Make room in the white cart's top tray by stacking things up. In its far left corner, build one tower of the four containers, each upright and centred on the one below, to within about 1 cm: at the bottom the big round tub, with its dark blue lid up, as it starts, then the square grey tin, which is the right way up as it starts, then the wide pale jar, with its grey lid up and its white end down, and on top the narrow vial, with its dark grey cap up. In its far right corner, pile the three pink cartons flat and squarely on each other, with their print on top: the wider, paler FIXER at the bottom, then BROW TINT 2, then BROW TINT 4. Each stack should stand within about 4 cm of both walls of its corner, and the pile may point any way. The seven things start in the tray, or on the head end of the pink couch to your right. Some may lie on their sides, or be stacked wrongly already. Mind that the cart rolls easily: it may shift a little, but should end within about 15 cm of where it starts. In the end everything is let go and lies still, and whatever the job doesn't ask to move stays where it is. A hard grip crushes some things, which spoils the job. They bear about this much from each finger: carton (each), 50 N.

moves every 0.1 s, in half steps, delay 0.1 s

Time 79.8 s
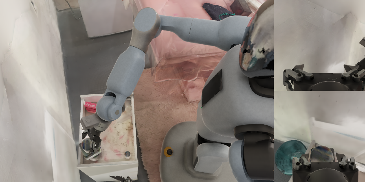C562 R439762315457587474449501586073e511663409 L466707264412529538540500592104e618713231

hold
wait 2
R510482506
R520464512
R552462524486490512500
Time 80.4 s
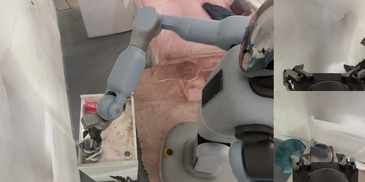C562 R441761317458587475449500586073e512663412 L466707264412529538540500592104e618713231

R581468536473480522500
R605512545470464523472
R603534530467448527472
R594552531474442523480
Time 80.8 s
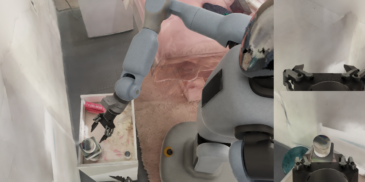C562 R453756324451571450432505573057e524662433 L466707264412529538540500592104e618713231

R575552530482440521495
R557550517492436518500e522528515
R545556519500436516500e501532493
R532552505505436513500
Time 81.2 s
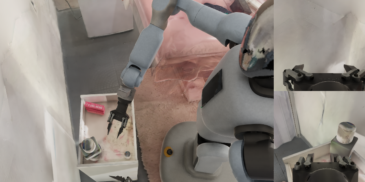C562 R471766327473558423405499532045e532667441 L466707264412529538540500592104e618713231

R529554495513436511500
R525556484520434507500
R518556479525436504500
R508550473526444502500e443524396
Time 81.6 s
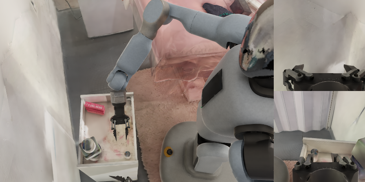C562 R480778325509565424402494482045e522670429 L466707264412529538540500592104e618713231

R508548473527452499500e457534396
R504538475520468498500
R502526478513478500500
R499514494507490501500
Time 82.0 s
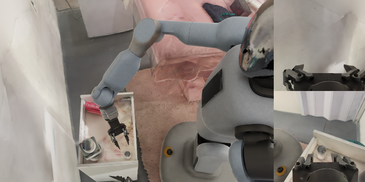C562 R483786319532576443413500452045e514674410 L466707264412529538540500592104e618713231

R497508499e502512495
R499504503e504510503
hold
R500498496
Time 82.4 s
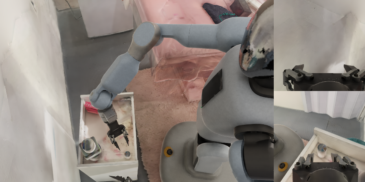C562 R483788319533577446414501449045e513676406 L466707264412529538540500592104e618713231

R500498496
R507512487497500499509
R513528477497500499508
R520542471500500500506
R523548467
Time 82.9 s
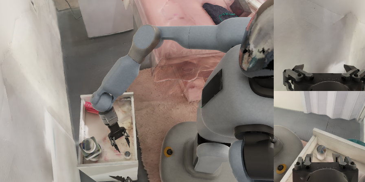C562 R484791316533576445414500450052e513679405 L466707264412529538540500592104e618713231

R519540476e514548483
R515532485e516546491
R503512489497502499466
R501504497500500500466
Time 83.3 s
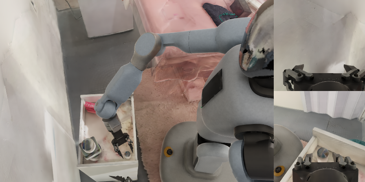C562 R487798312533577445414501449048e515686402 L466707264412529538540500592104e618713231

R499500498500500500477
R501500497500500500491
R500500500500500500491
R502500499500498500491
R502482499
